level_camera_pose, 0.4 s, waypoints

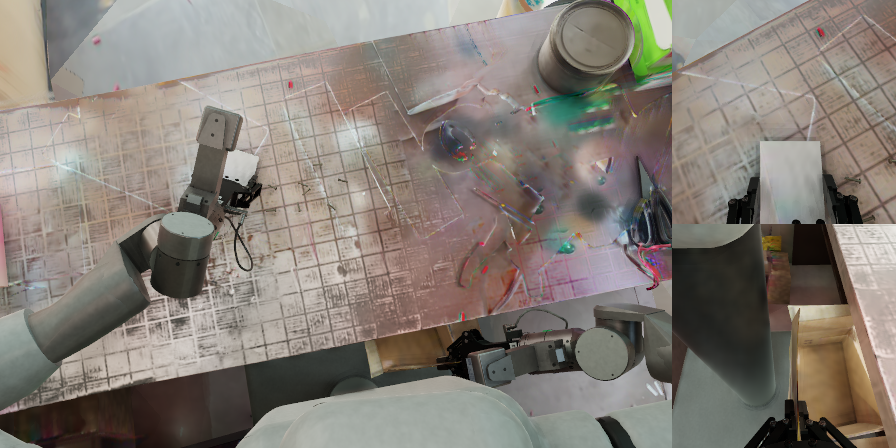R 167 1014 -40, -74 67 -11, -15 0 99, 2. L -158 937 238, 11 82 56, 96 5 -26, 59. Camera 961, 0 98 17, 100 0 0
R542754240426567489485500599002 L460734310511582556596505474059

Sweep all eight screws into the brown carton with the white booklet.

R541754239426567489485500599000 L460734310511582556596505474018
